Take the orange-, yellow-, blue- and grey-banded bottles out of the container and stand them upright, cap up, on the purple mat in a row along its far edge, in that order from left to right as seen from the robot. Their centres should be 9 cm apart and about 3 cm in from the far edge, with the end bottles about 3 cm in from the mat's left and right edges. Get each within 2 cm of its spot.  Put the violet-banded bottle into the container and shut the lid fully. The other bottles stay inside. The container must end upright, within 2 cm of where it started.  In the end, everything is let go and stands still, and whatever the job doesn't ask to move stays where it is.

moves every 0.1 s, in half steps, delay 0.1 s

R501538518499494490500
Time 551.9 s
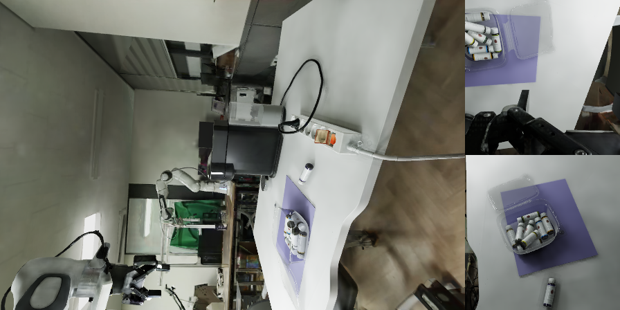C506 R306479243467594495440475424088e412398168

R504574539499488478500
R507620564498476459500
R506646584496468445500
R502658597494460430500
R497660605491456422500
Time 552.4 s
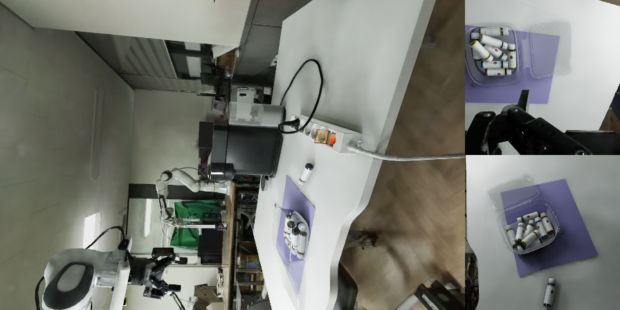C506 R310498249491599491445488417088e400401178

R493656606492454418468
R487652605492454418468
R485650603492454418471
R483648603492452418481
R483650605492454420491
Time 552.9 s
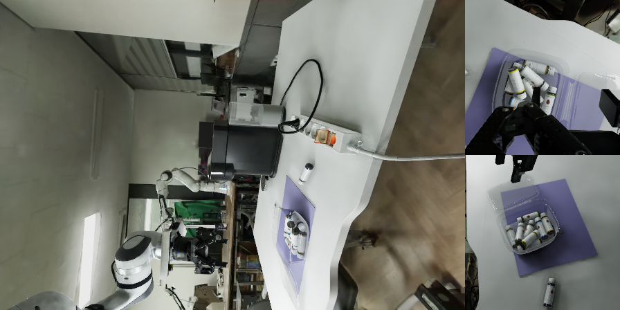C506 R313531266549587493474506404057e367423203

R483654605493458422500
R483654601496464433500
R482650594498468443500
R479598574501478464500
R478546553503488480500
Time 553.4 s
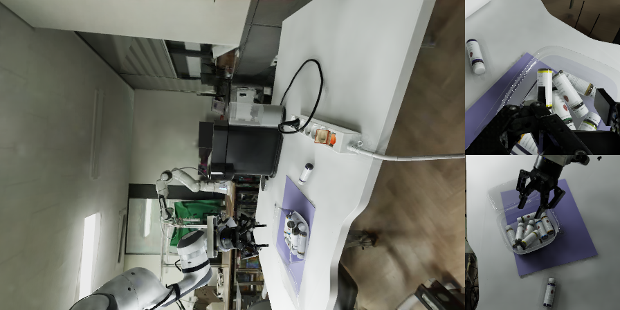C506 R314559277577564502496508400056e346452214

R479502535503494490500
R480474527
R485470522
R491476517
R496488512
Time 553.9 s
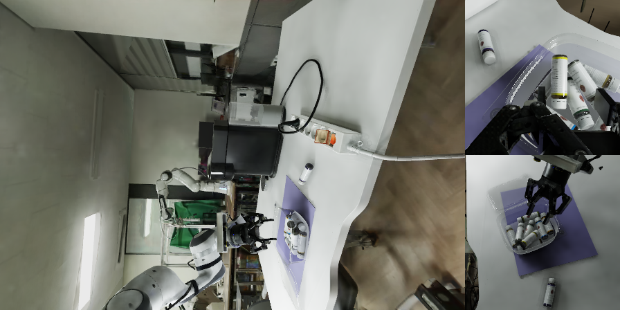C506 R311559281579562504498509400056e343465215

R499500506
R502506500
R502506500
hold
hold
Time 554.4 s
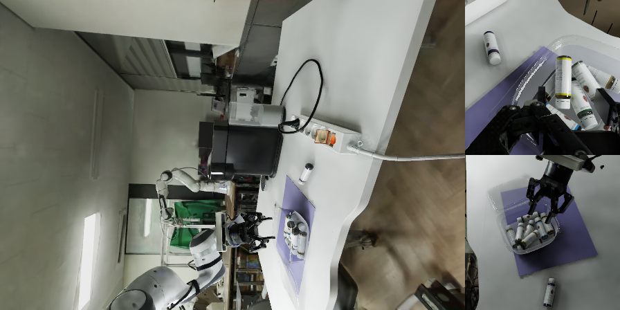C506 R311559282580560505500509400056e342467215

R500496500
R500496498
R500496498
R500496498
R500496498
R500498498
R502498498
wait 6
R503500496
R503500496
R503502496
R527512496497504495484
R549524497493506491484
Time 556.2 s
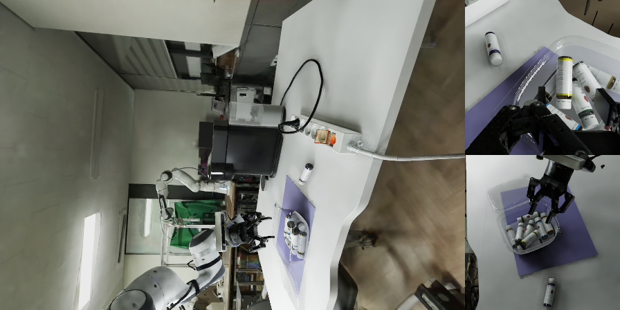C506 R312559282580560505500509400054e342467215

R565538499494508489487
R571546500494508487500
R554548502496506489500
R534548503497504493500
R516550502
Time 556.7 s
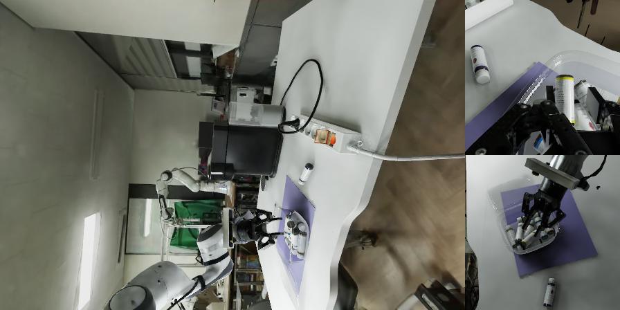C506 R324564281584554499495505400040e344467217

R505552505500500498500
R497542506502500500491
R493534509502498500491
R488526510504500503494
R486524510
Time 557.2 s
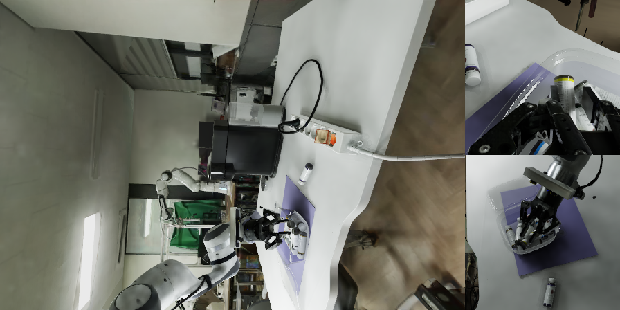C506 R326568280586552498495503400031e344470218

R486524512
R486524510
R486522510
R489518506
R489510504
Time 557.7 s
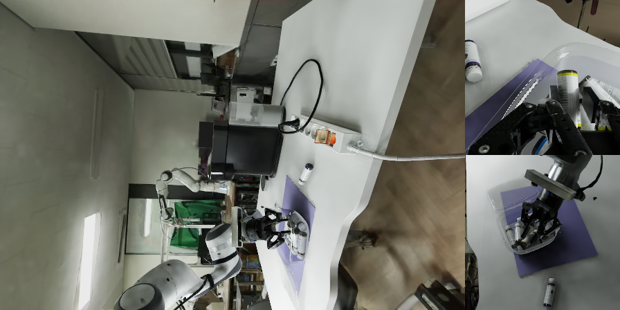C506 R325571282585552498495504400032e344472218

R492504501
R492506499500500502494
R492506497500500502494
R492508497500500502495
R494508499
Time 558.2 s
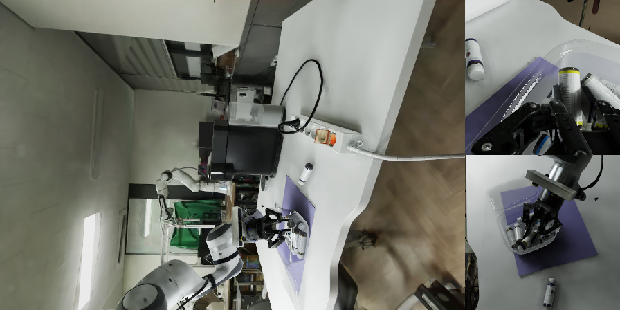C506 R325570282585552499496505400026e343473218

R494508499
R494506499
R494506499500500502475
R494506499500500502475
R496508499500500502477
R496508499500500502478
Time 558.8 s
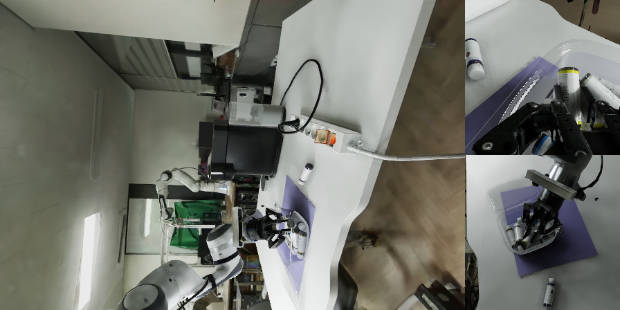C506 R325570282586552499496505400024e343473218

R496506499500500502478
R496506499
R496506499
R496506499
R496506499
R496482499499500504490
R494456497
R495428495499502506490
R497402493499502508490
R491390491524508514490
R490386486548514519490
R480406483569518524490
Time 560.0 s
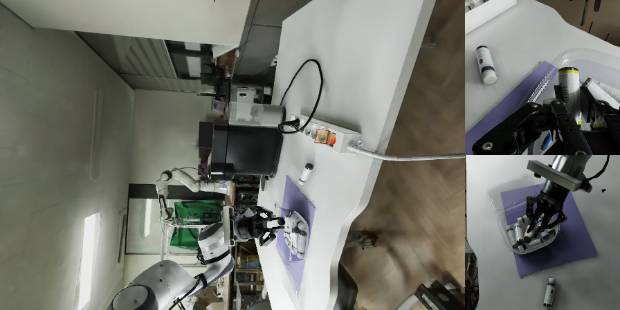C506 R319559285581559505491520402024e344463215

R475424478577520527490
R473444476581518530490
R477460478582516530490
R478468485584514533490
R479472489584512535490
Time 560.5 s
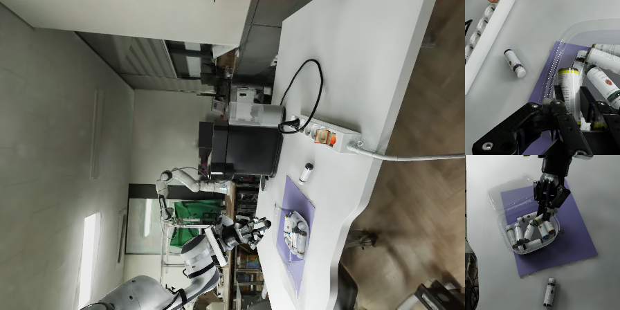C506 R308554286570566526474558423024e343449206

R479476491581510540490
R477476491578506544490
R475480492576504548490
R475482490573504551490
R471486490571504557490
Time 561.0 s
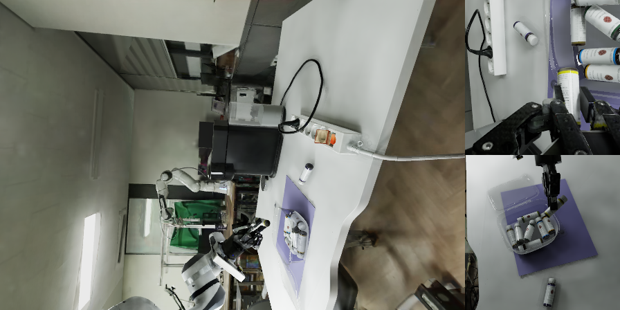C506 R296554289551561560448578465024e342442194

R467490491566502560490
R461494490561502566490
R456500494555502569490
R450512497546506575490
R445522500539508578490
